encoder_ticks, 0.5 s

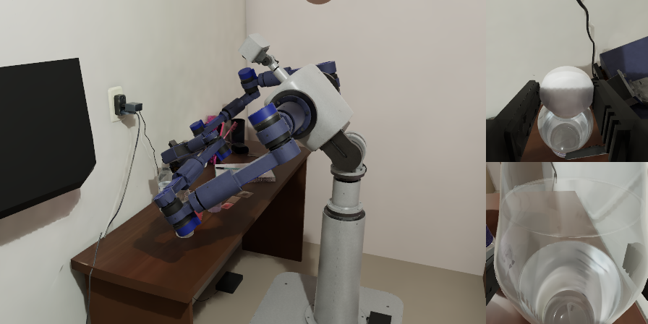R joints 32 89 -19 -61 9 -18 72, 668 112 138, 14 94 -32, 99 -15 -1, 66. L joints -13 69 -9 -119 -4 82 -73, 650 125 233, 82 -29 -50, -33 -95 1, 31. Base. Camera -254 1620 847, 34 -87 -34, -93 -37 0
2414,3063,1827,1357,2149,1843,2865,66,1906,2838,1945,693,2003,2981,1223,31,0,0,2048

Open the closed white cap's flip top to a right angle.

2422,3068,1817,1357,2150,1848,2869,25,2018,2776,2027,710,2376,2864,1095,0,0,0,2048
